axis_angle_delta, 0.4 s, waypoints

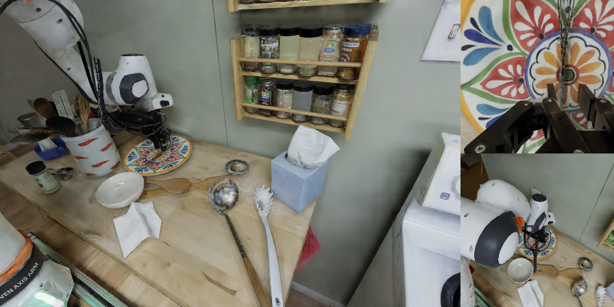R 526 104 39, -1 1 -100, -2 100 1, 30. Camera 32 -528 525, 68 43 -59, 48 -87 -8

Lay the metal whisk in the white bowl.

position: 0.2 -0.4 -1.6; rotation: -0.91 -0.28 0.30 0.9; gripper: 3.0
